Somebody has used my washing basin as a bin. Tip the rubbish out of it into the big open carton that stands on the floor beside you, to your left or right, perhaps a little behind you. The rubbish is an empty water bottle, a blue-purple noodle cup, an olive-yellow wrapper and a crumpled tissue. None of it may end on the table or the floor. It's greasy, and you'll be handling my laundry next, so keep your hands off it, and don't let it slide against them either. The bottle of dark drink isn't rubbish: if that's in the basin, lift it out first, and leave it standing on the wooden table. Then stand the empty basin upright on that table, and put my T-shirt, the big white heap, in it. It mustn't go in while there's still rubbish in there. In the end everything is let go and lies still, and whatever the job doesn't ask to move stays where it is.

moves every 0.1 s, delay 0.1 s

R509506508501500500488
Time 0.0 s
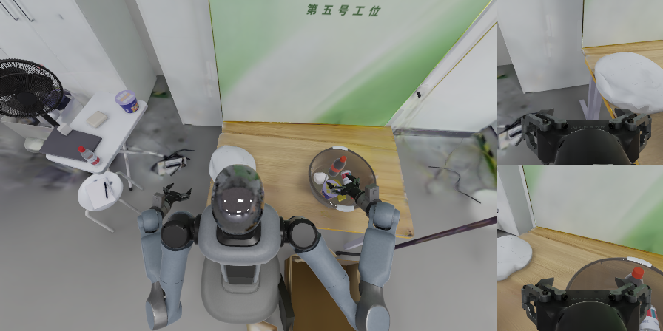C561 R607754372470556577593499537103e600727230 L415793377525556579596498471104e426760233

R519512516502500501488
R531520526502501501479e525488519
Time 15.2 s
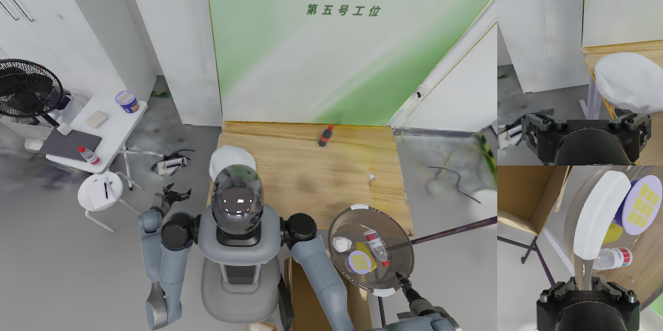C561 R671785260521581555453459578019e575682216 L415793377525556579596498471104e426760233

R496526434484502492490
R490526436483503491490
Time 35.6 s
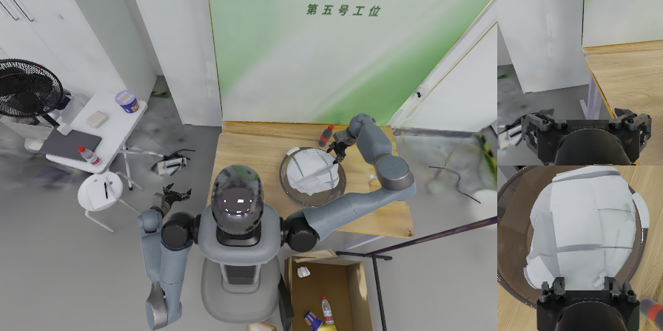C561 R614784408487599497471499596063e620669329 L415793377525556579596498471104e426760233

R500570494498500498490
R501557497
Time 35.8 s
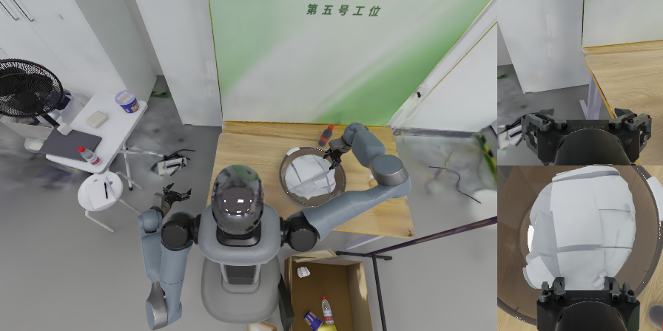C561 R614798407488599497471500596063e620673334 L415793377525556579596498471104e426760233

R502545497e499522516
R503525497499500500532e502515506
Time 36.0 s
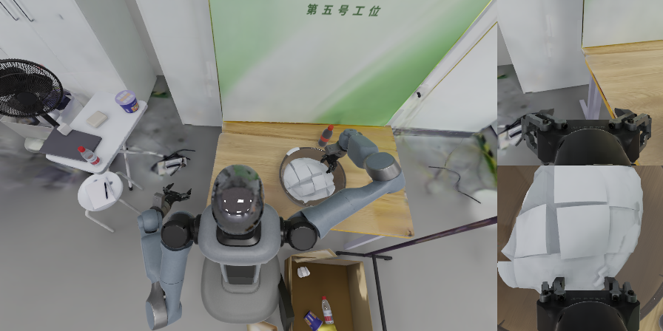C561 R614807407488599496471500596063e619677337 L415793377525556579596498471104e426760233

R503509497500500500532
R502501500500500500527
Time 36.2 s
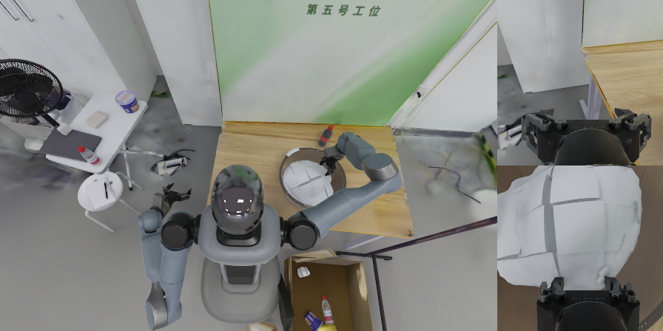C561 R615809406488599496471500596085e620679338 L415793377525556579596498471104e426760233

R500501499500500500510
hold
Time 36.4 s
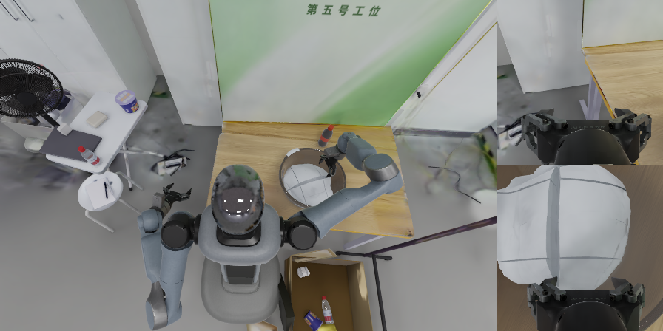C561 R614809406488599496471500596094e620679338 L415793377525556579596498471104e426760233

hold
hold
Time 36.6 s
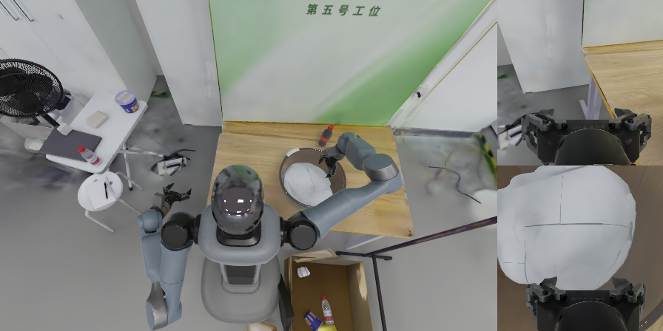C561 R614809406488599496471500596094e620679338 L415793377525556579596498471104e426760233

hold
R503488500
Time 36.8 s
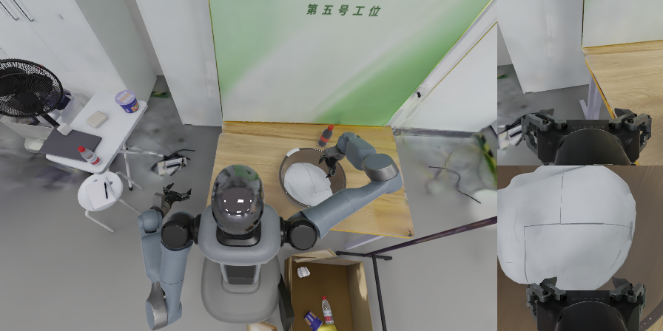C561 R614809406488599496471500596094e620678337 L415793377525556579596498471104e426760233

R504475501
R505459504
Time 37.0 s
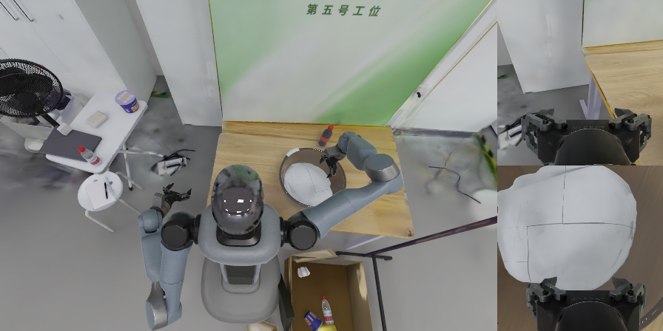C561 R616804406488599496471501596094e620677335 L415793377525556579596498471104e426760233

R506450503
R507446504
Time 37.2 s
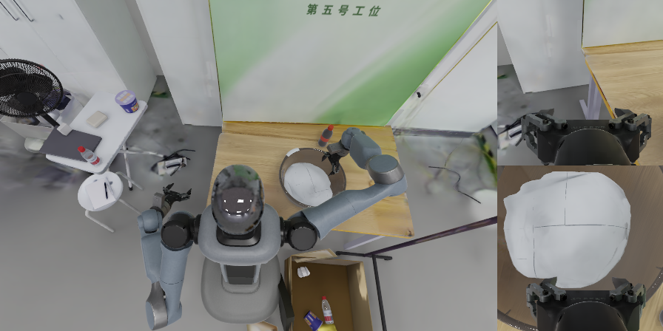C561 R617795406488599495471501596094e621674332 L415793377525556579596498471104e426760233

R507447504
R506460503
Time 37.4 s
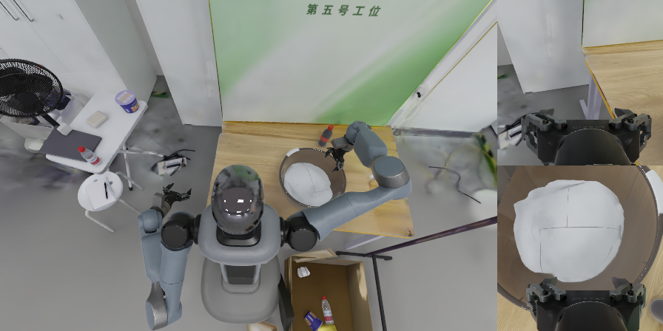C561 R618784406488599495471501596094e621671329 L415793377525556579596498471104e426760233

R506471504
R503486501
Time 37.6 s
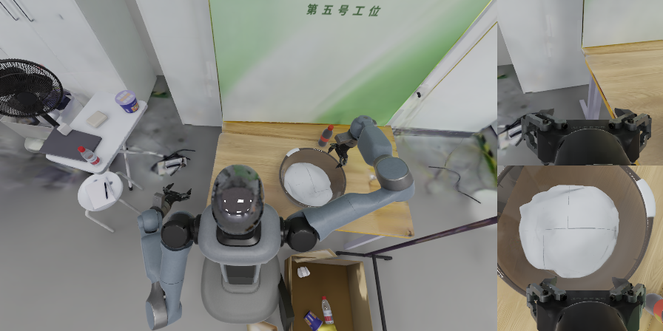C561 R619778407488599496471501596094e621669327 L415793377525556579596498471104e426760233

R501495501
hold
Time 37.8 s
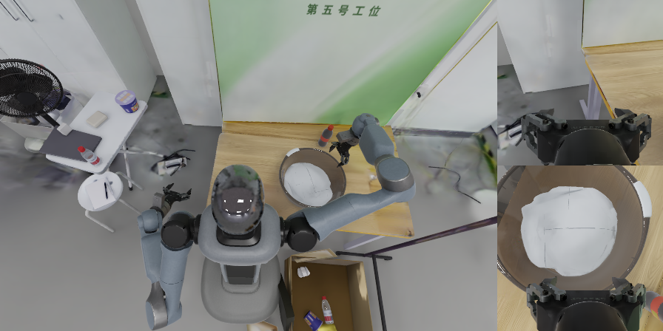C561 R620777407488599496471500596094e621669326 L415793377525556579596498471104e426760233

hold
hold
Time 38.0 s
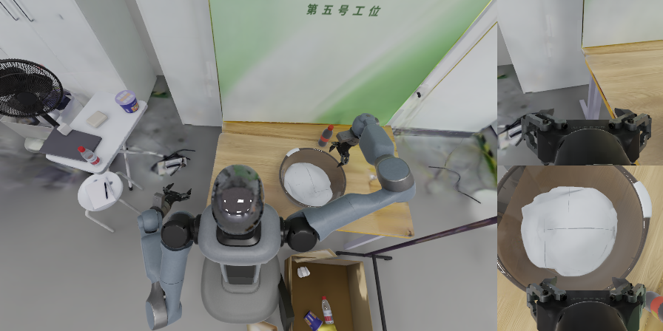C561 R619777407488599496471500596094e621669326 L415793377525556579596498471104e426760233

hold
hold
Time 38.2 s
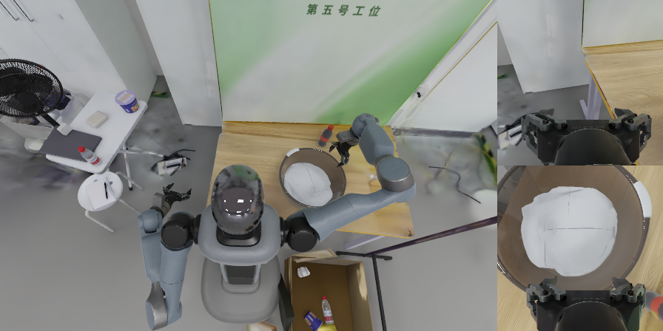C561 R619777407488599496471500596094e621669326 L415793377525556579596498471104e426760233

hold
hold
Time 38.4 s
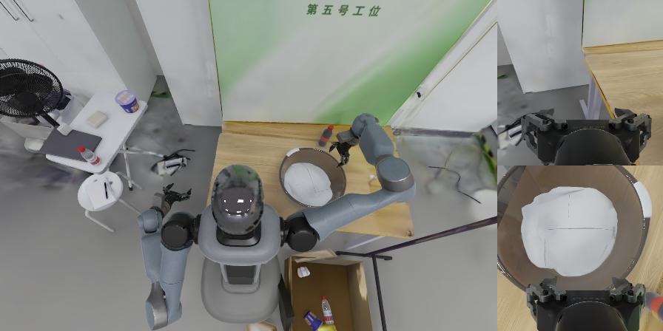C561 R619777407488599496471500596094e621669326 L415793377525556579596498471104e426760233

hold
hold
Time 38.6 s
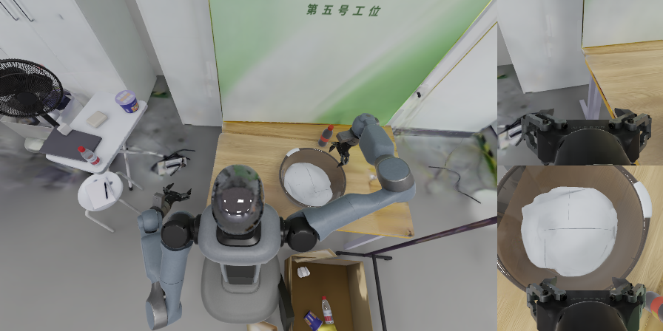C561 R619777407488599496471500596094e621669326 L415793377525556579596498471104e426760233

hold
hold
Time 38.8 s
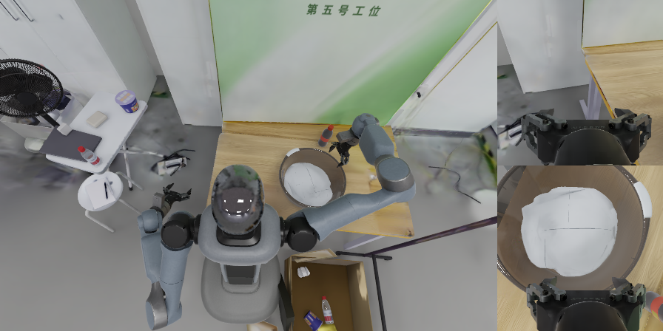C561 R619777407488599496471500596094e621669326 L415793377525556579596498471104e426760233

hold
hold
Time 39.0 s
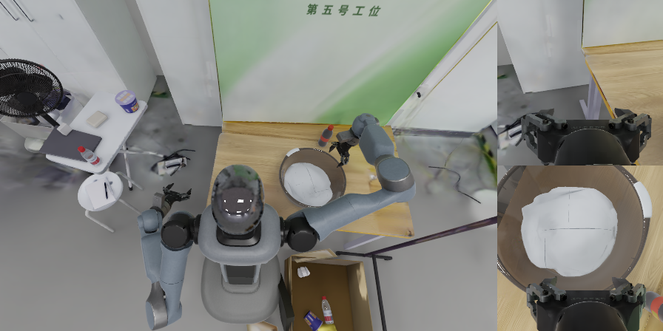C561 R619777407488599496471500596094e621669326 L415793377525556579596498471104e426760233

done
